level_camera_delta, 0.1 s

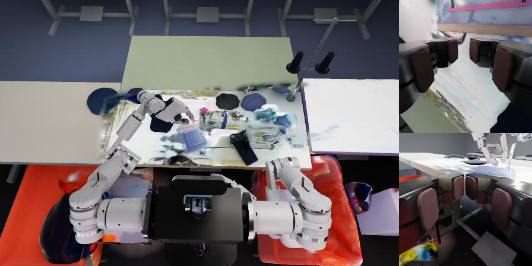R 53 1364 413, -71 11 69, 70 0 71, 17. L -73 1370 803, 50 85 18, -79 53 -30, 30. Camera 1393, -1 89 46, 100 1 0

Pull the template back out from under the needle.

R497501500500501501500 L500500500500500500497
